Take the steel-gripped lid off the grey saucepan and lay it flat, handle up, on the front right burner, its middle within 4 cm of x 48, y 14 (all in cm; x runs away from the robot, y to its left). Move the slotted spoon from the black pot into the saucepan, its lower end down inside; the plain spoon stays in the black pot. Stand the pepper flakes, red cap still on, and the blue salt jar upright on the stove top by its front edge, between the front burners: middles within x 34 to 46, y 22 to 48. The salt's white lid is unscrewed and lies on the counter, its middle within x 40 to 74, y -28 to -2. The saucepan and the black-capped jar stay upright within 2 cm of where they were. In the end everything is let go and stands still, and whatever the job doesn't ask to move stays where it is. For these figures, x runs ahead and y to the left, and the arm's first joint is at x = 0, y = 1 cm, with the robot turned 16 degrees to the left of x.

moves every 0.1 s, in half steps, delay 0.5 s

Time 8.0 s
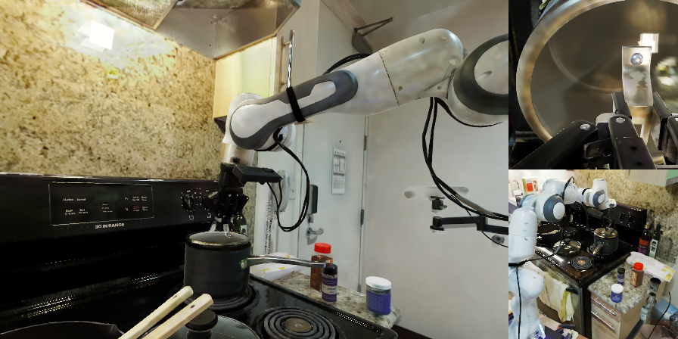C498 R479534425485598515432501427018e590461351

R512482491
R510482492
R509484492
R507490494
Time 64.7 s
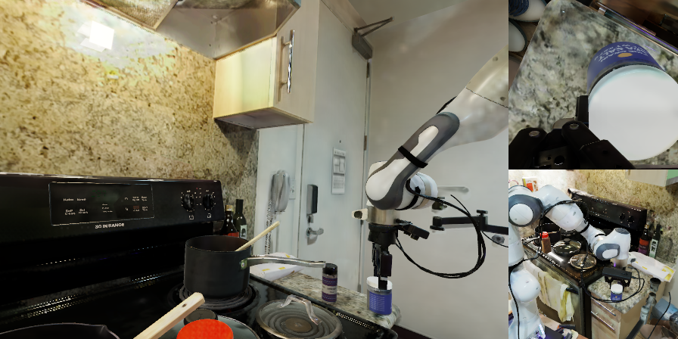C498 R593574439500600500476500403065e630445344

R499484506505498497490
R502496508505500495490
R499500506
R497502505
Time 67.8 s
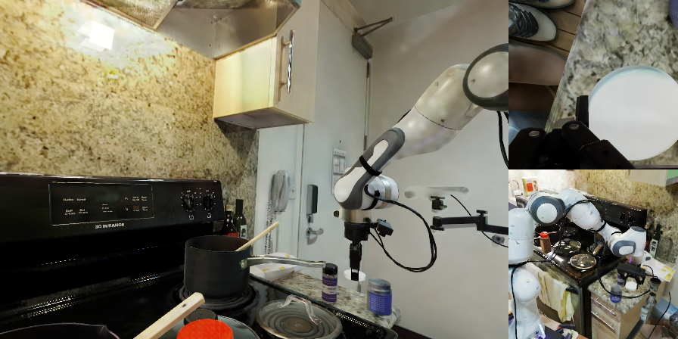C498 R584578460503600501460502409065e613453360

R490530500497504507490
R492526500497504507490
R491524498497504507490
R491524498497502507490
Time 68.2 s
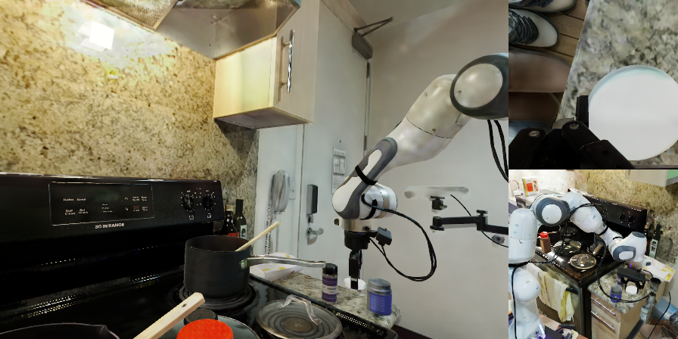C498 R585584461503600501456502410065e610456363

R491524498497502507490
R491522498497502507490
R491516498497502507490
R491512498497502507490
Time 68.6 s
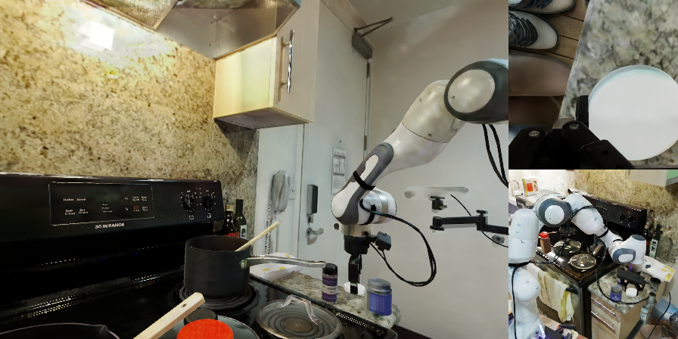C498 R585588461503600501454502411065e608457365

R491508498497502507490
R491506498497502507490
R491504498497502507519
R491504498497502507519
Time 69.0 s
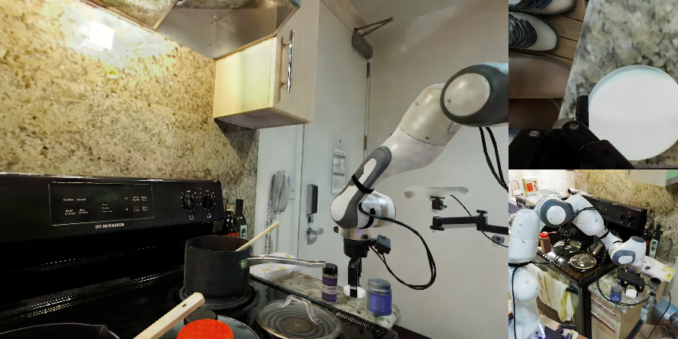C498 R585590462503600501454502411065e607458366

R494504499499500506519
R496502501499498504512
hold
hold
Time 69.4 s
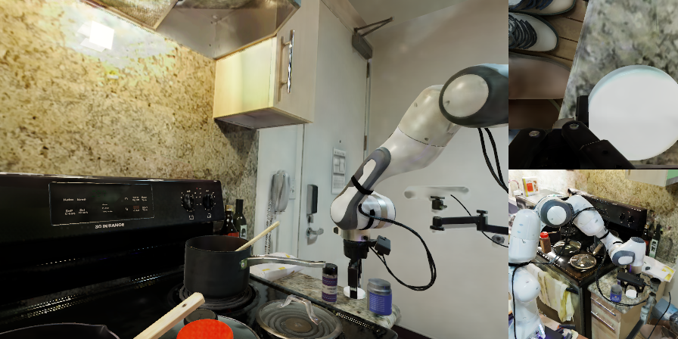C498 R584591461503600501454502411065e607458366

hold
hold
hold
hold
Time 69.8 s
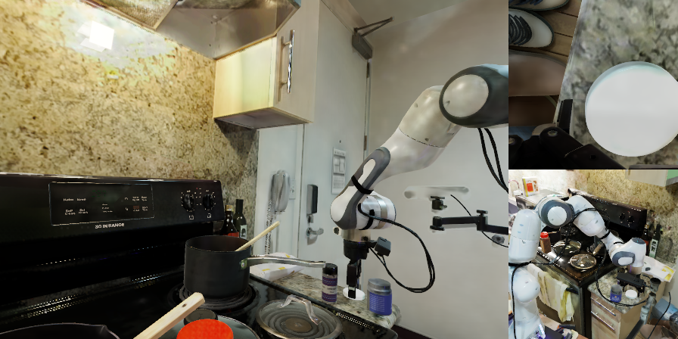C498 R584591461501600500453500412084e608458367

hold
hold
hold
hold
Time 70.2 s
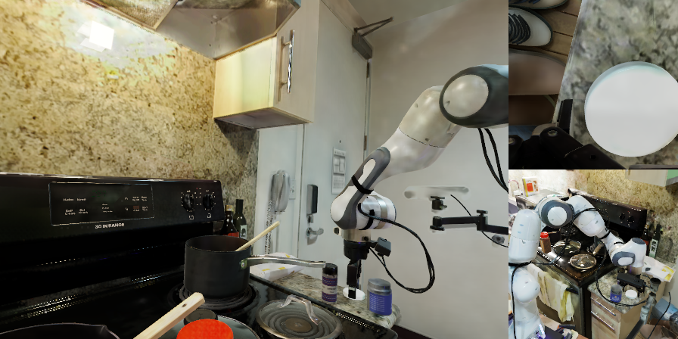C498 R583591461500600500454500411084e608458367

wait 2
R500480498
R499458496
R493422479
R489388459
R498376435
R507378417
R528404404
R543432398
R543460415
R545476423
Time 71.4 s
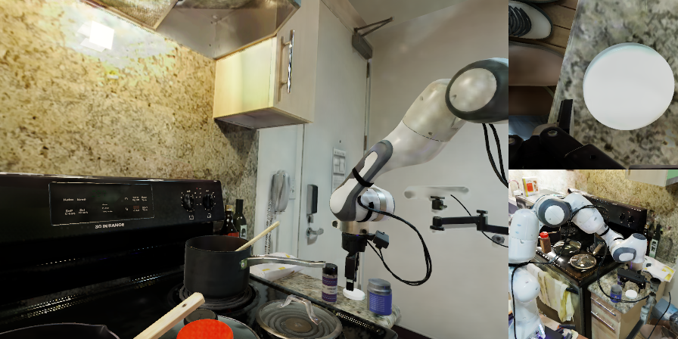C498 R581581461500600500455500411084e611455362

R542484430
R539486436
R536486441
R529488453
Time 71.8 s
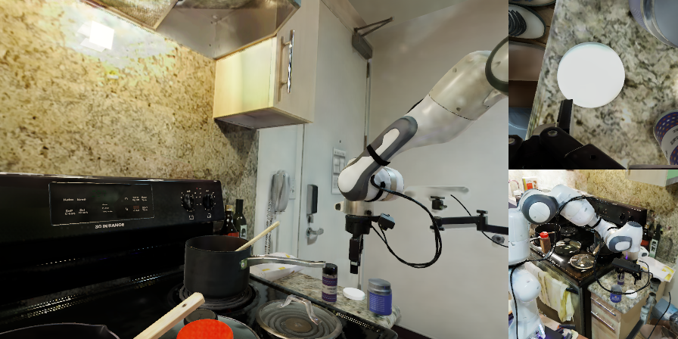C498 R582570453500600500455500411084e619449354

R526488458
R524490462
R525492464
R525492464
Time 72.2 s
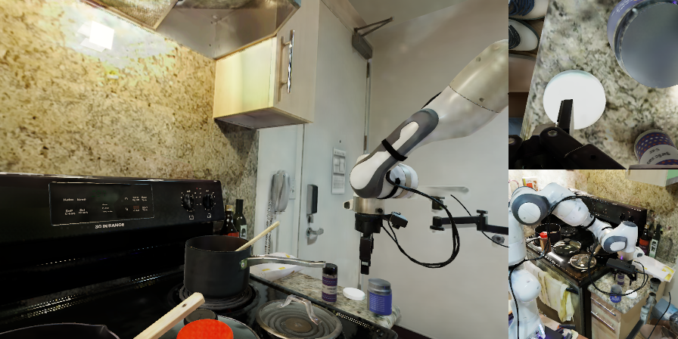C498 R587568447500600499455499411084e625446349

R527492463
R524492468
R520492471
R517494476
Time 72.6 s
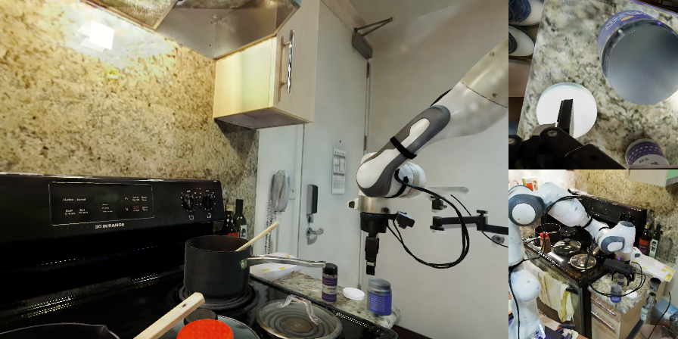C498 R589567443499600499455499411084e628445346

R516494480
R515496483
R515496483
R511494485
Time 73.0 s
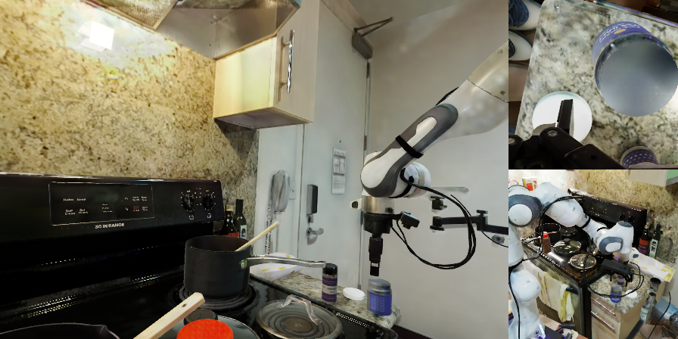C498 R590567441500600499455499411084e630445344

R508494488
R503496493
hold
hold
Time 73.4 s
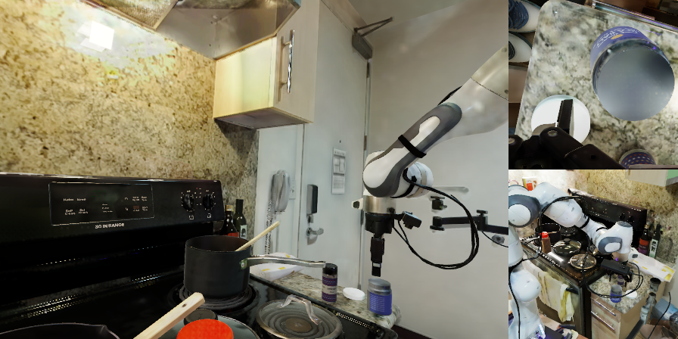C498 R591567440500600499455499411084e631445343

R497504505
R495504505
R497504505
R497504505
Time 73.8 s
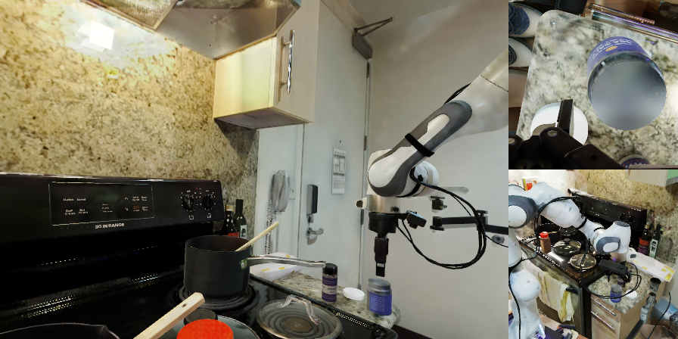C498 R593566438500600500454500411084e634444341

R499504504
R499504504
R501504504
R501504504
R501502504
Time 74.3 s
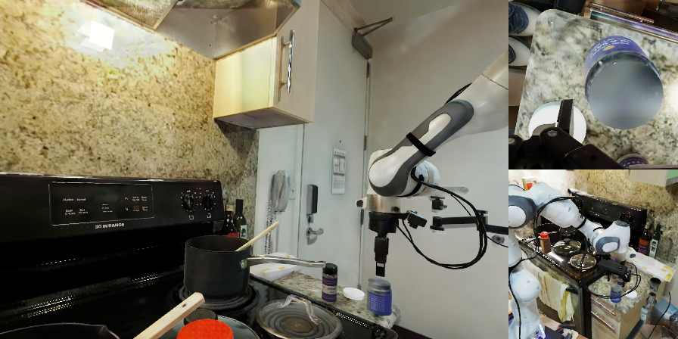C498 R593565438500600500454500411084e634444341

hold
R499498504
R499498504
R499498504
R500520508
R501544512
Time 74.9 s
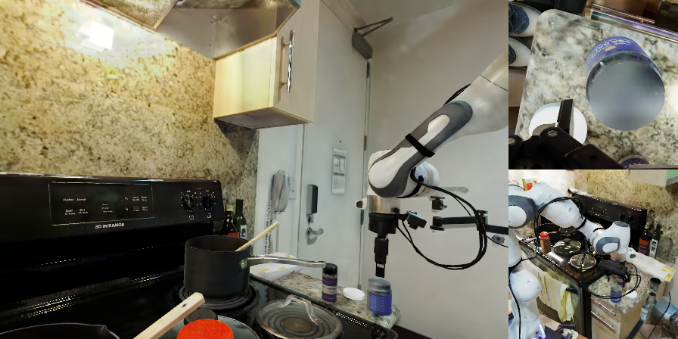C498 R593566438500600500454500411084e634444341

R501568512
R497584507
R496580499
R495568495
R496544493497498505460
R496522493499498504460
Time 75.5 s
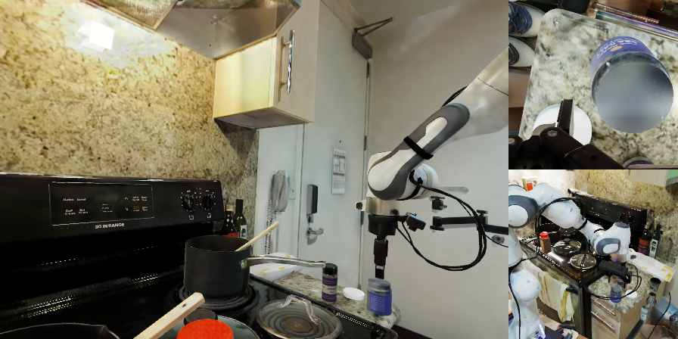C498 R593568439501600501453501412084e632445343

R496508493499498504460
R496502493499498506460
R498502492499498506460
R498502492499498506460
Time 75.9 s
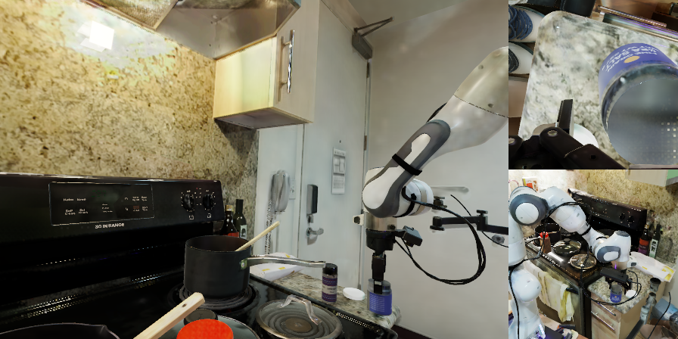C498 R593580441503600501453502412080e625446348

R498502492499500504460
R498502492
R498502490
R498502490
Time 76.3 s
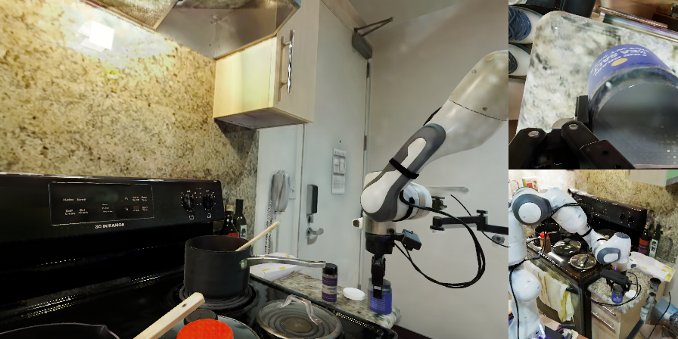C498 R593581441503600501453502412065e624447350

R500502490
R500482490
R500462492
R500430492
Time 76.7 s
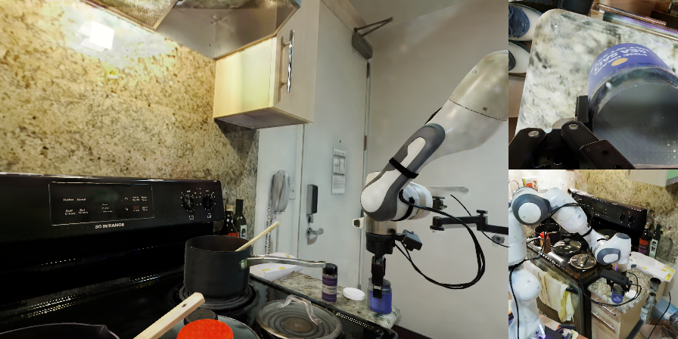C498 R593581441501600501453501412065e624447350

R499400496
R500390502
R504394507
R506420511
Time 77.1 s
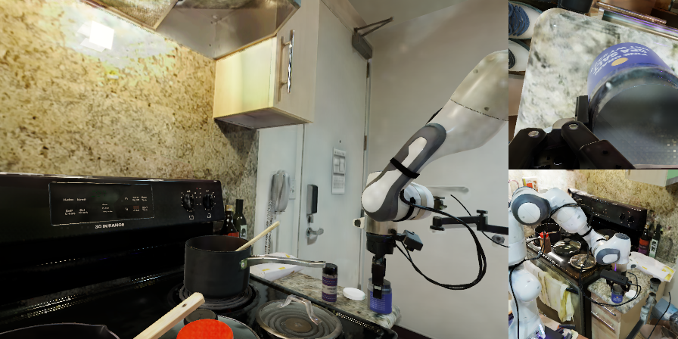C498 R593581440501600501453501411065e626446348

R508446510503502493490
R511464512502502491490
R513474514502502491490
R511476514500504492490
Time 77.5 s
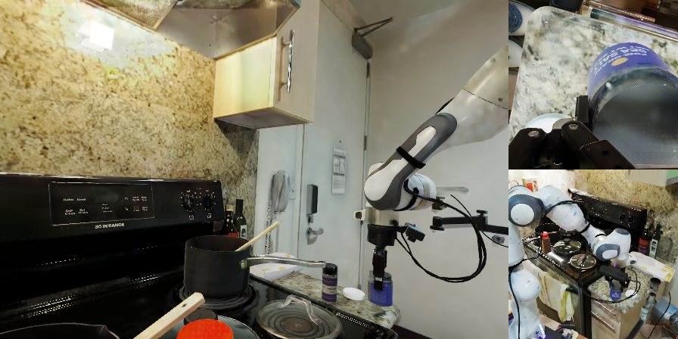C498 R592573438498600499454498411065e629445345

R511474514500504492490
R509476514501504494490
R507480513
R504488507
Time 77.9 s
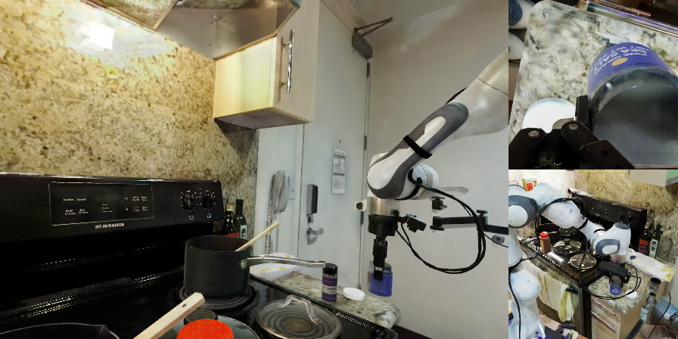C498 R591568438497600499455498411065e633444342

R502496502
hold
hold
hold
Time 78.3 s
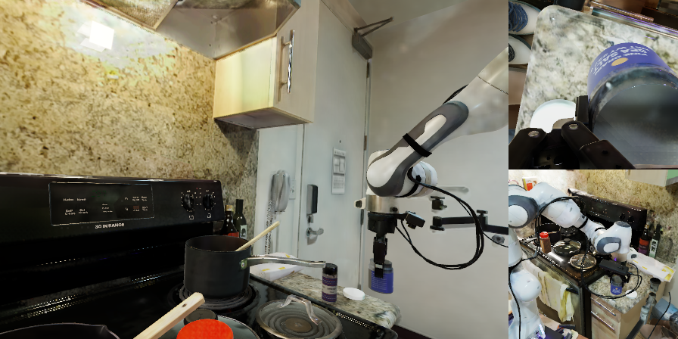C498 R592566439500600499454499411065e633444342

hold
hold
hold
hold
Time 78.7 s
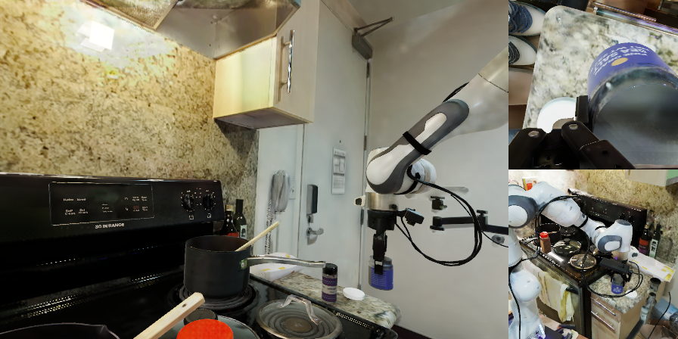C498 R593565439501600499453500412065e633444341

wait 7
R486496485
R472492465
R457488444
R447484427
R443478418
R444476414
R446476411
R448476411
R448476413
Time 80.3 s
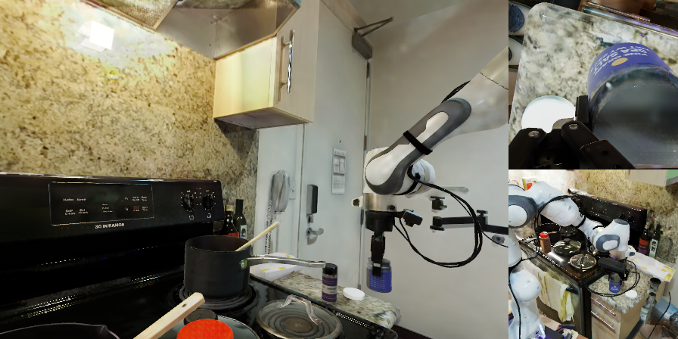C498 R588564435501600499453500412065e634444339

R447478415
R447478415
R445478418
R445476418
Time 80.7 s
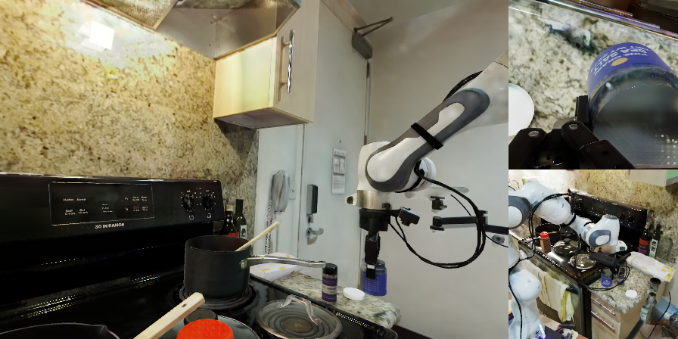C498 R579562423500600500454500411065e638443334

R445476418
R443476418
R441476417
R439476415
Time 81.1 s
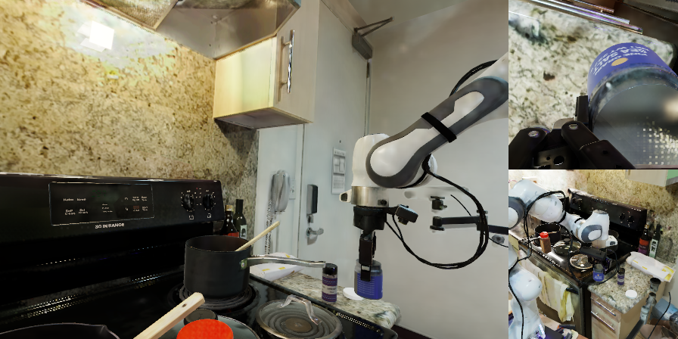C498 R570559412500600500454500411065e641443330

R439478415
R436478414
R436478414
R435478416494502501490
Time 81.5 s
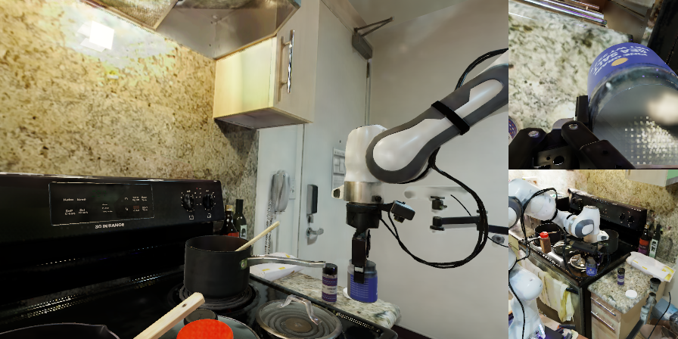C498 R563557403501600501454502411065e643443327

R431476417494502501490
R429476419494502501490
R425478420494502501490
R425482420494502501490
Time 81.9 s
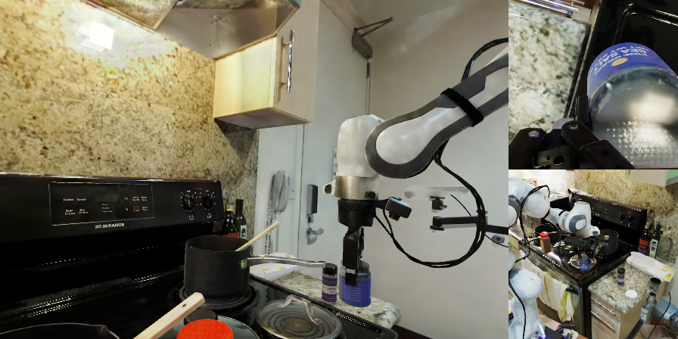C498 R553554390501600502454503411065e644444325

R423488420492502500490
R421494421492502500490
R418502422491502498490
R416510422491502498490
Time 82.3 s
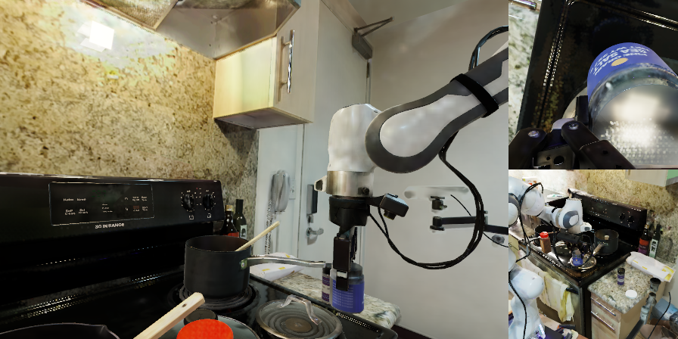C498 R546552381501600503454503411065e643444324

R414516423491502498490
R414524424491504498490
R415532428492504500490
R431528447492504500490
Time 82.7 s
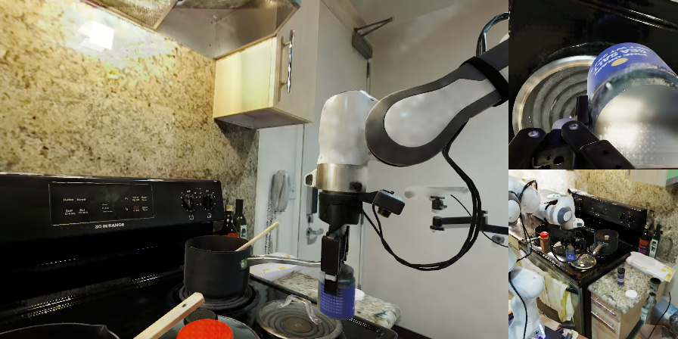C498 R537550370500600504455503411065e641443323

R439536456492502502490
R445540465492502502490
R450542468492502502490
R457534472494502501490
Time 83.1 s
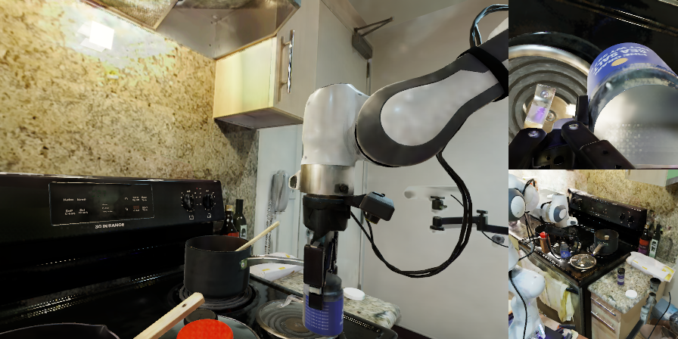C498 R528552360501600503455503411065e635443325

R464532477494502501490
R471530482494504501490
R475530487494504501490
R477526489494502501490
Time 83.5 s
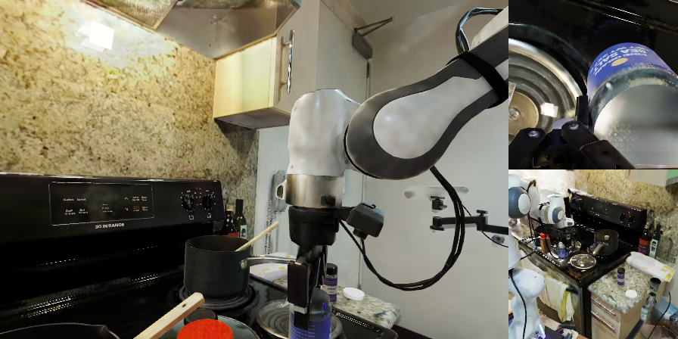C498 R522557354501600503455503411065e629443327

R479526488
R481526488
R483526487
R485526489
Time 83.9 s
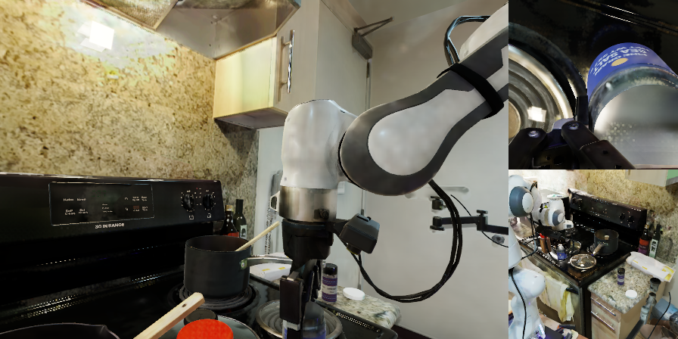C498 R520562353501600502454502411065e625444328

R487524488
R487518488
R489514488
R489510488
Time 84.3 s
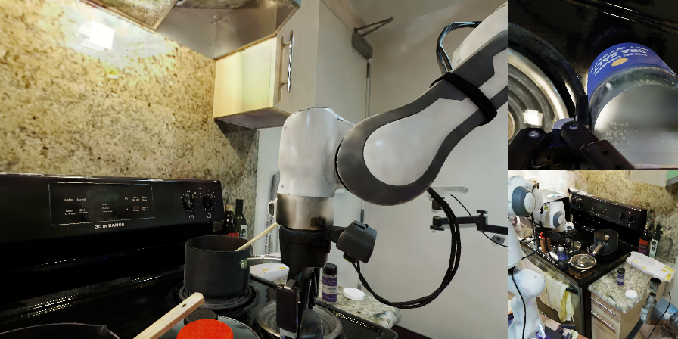C498 R519564353501600502454502411065e623444329

R489508488
R489508488496502501521
R492508490496502501521
R492506491496502501521
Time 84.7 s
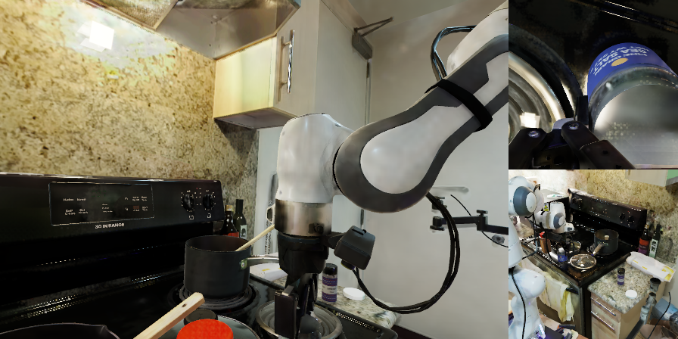C498 R519566353501600501454502411065e621444329

R495504497498502500513
R498504500
R498504502
R498504502
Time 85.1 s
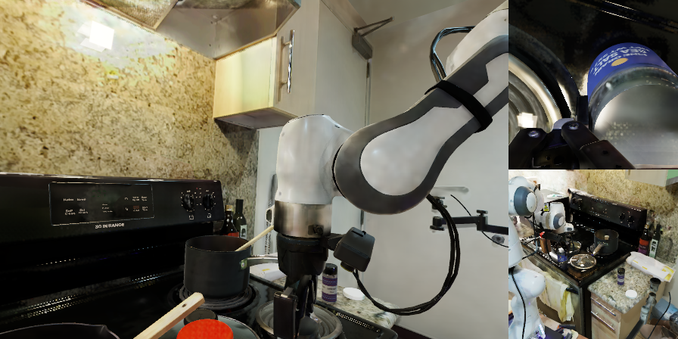C498 R518567352500600501454501411072e621444329

hold
hold
hold
hold
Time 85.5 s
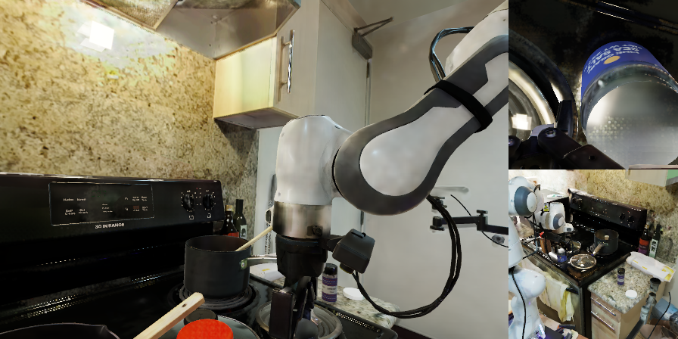C498 R518567351500600500454500411085e621444329

hold
hold
hold
hold
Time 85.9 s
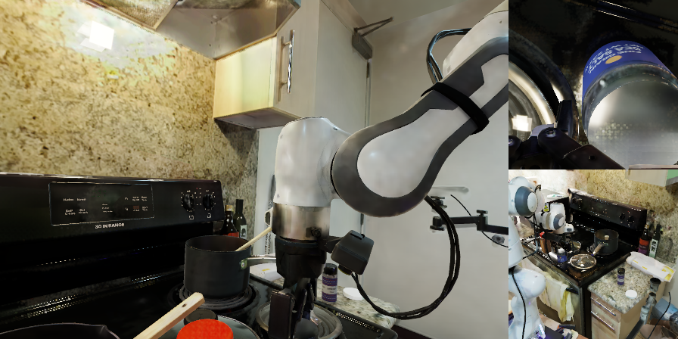C498 R517567351500600500454500411085e620444330

hold
R502480500
R502460500
R507426496
R519396494
R532378489
R544372484
R548394484
R546418486
R537452490
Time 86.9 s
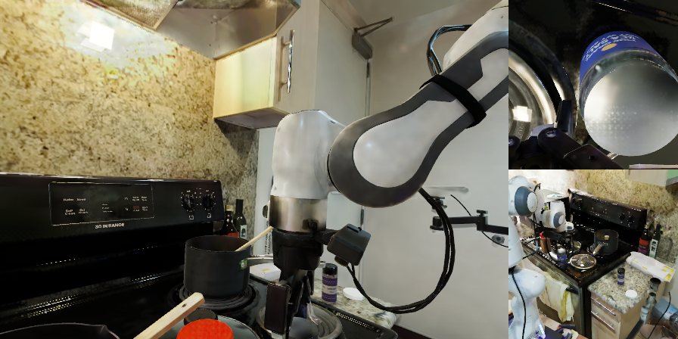C498 R516561351500600500453500412085e623444329

R527476494
R520492498
R518498498
R514498499
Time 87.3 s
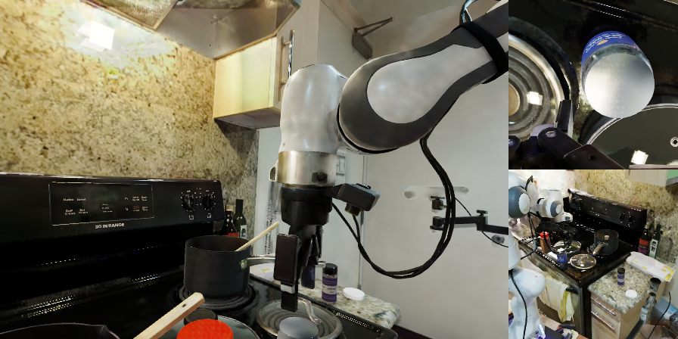C498 R519545349499600501453500412085e631443326

R512498499
R510498500
R506498499
R504500499
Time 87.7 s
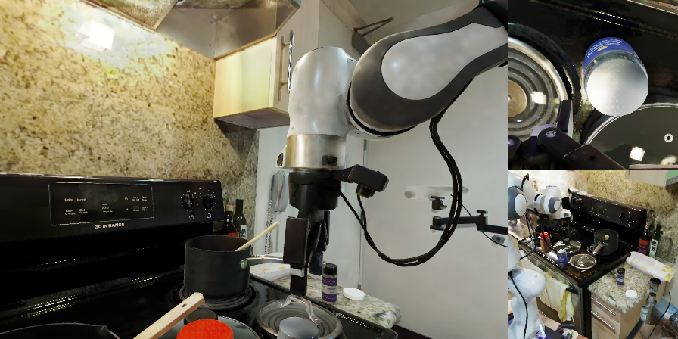C498 R521542349500600500453500412085e635443324

hold
hold
hold
hold
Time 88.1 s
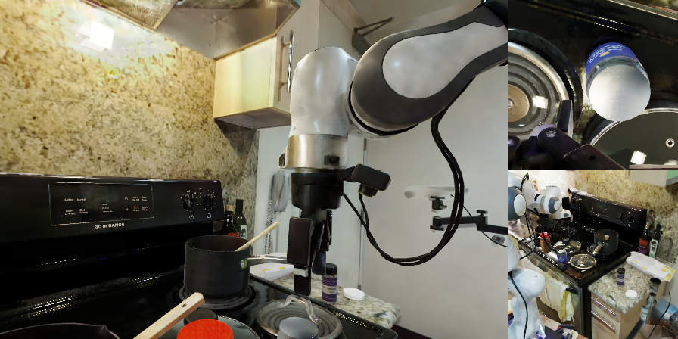C498 R522542349501600500453500412085e635443324

hold
hold
hold
hold
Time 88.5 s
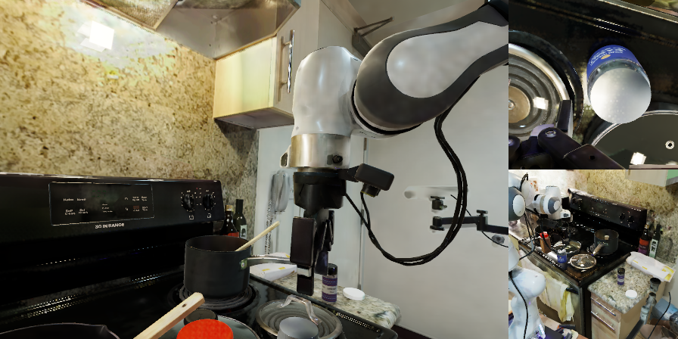C498 R523542349500600500454500411085e636443324

hold
hold
hold
hold
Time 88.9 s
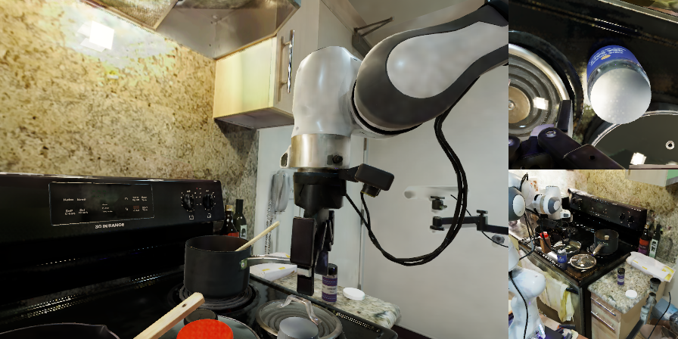C498 R523542349500600500454500411085e636443324

hold
hold
hold
hold
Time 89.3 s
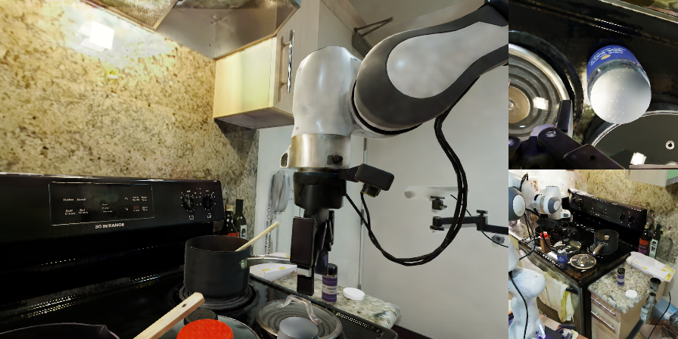C498 R523542349500600500454500411085e636443324

done
